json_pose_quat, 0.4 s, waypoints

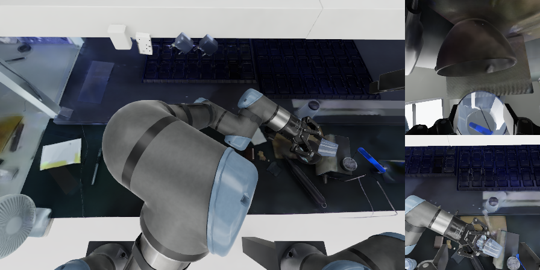R 376 -356 399, 46 1 -89, 2 -100 -1, 88. L 373 -393 85, -41 -85 -33, 88 -47 12, 60. Camera 138 19 691, 42 -1 -91, 0 -100 1
{"right": {"position": [0.376, -0.356, 0.399], "rotation": [0.005, -0.971, -0.007, -0.237], "gripper": 0.088}, "left": {"position": [0.373, -0.393, 0.085], "rotation": [0.337, 0.717, 0.391, -0.468], "gripper": 0.060}}

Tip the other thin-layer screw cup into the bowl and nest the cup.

{"left": {"position": [0.374, -0.389, 0.094], "rotation": [0.352, 0.724, 0.408, -0.430], "gripper": 0.030}}
